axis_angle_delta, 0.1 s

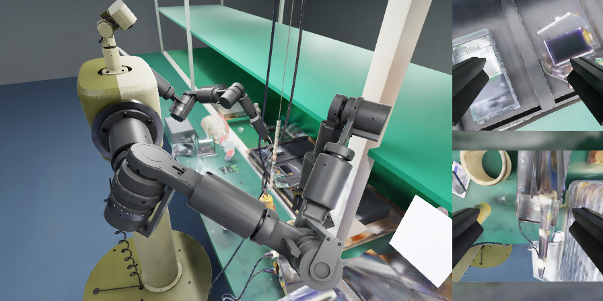R 394 -423 251, -2 0 -100, -3 -100 0, 78. L 602 69 127, 47 -22 -85, -37 -93 4, 74. Camera 6 -803 828, 31 76 -56, 93 -38 0

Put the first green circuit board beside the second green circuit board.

left position: -1.6 -3.9 -0.4; rotation: -0.17 -0.14 -0.98 17.8; gripper: 7.6
